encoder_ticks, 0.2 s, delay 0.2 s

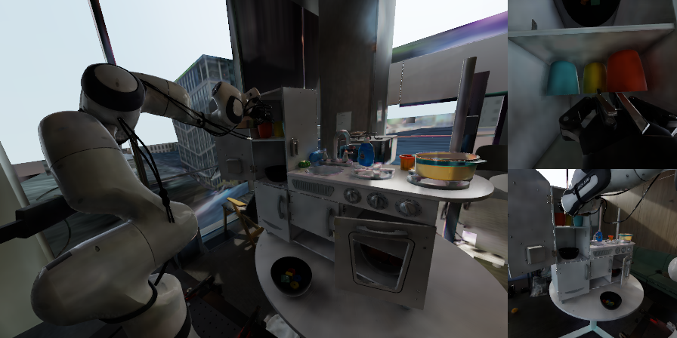R joints -83 -30 85 -108 15 168 19, 737 135 696, 89 -17 -42, 21 98 5, 25. Camera -75 -370 681, 75 61 -24, 60 -79 -11
1103,1702,3015,821,2219,3957,2261,25

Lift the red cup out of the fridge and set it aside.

1104,1702,3015,821,2219,3957,2261,0
